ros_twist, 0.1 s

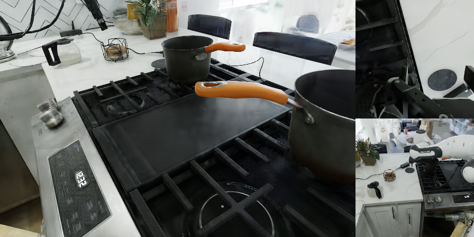R 638 -186 199, 21 -16 -96, 81 58 8, 75. Camera -58 -641 333, 80 25 -54, 26 -96 -5

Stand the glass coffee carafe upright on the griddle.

twist: {linear: {x: 0.030, y: 0.144, z: 0.003}, angular: {x: -0.08, y: -0.01, z: 0.32}}
gripper: {position: 0.074}
